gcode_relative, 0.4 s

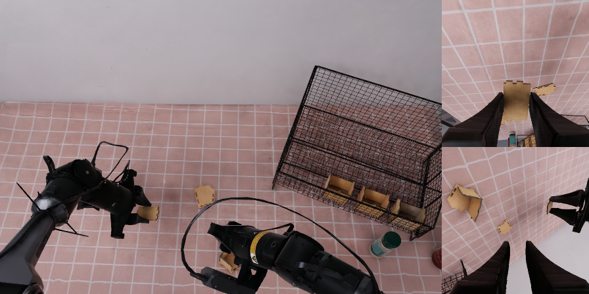R 222 -5 192, 40 46 -79, 17 81 56, 19. L 300 175 101, 3 -43 -90, 99 -10 8, 30. Camera 18 8 939, 47 0 -88, 0 -100 1

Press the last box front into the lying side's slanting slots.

T1 G91 G1 X0.6 Y0.2 Z0.5 A0.0 B-0.5 C0.7 S19.8
T2 G91 G1 X-31.8 Y-85.2 Z41.3 A-17.5 B-5.8 C-9.9 S19.1
